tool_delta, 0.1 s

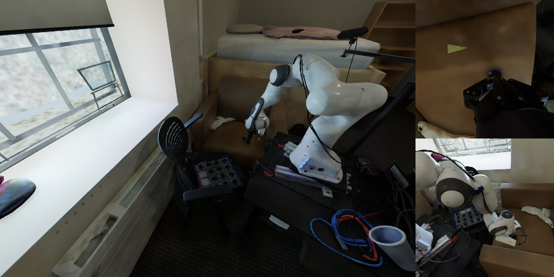R 376 895 1016, -2 100 1, -46 -1 -89, 0. Camera 618, 0 65 76, 100 0 0

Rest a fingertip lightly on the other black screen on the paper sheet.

R501499481501503501540
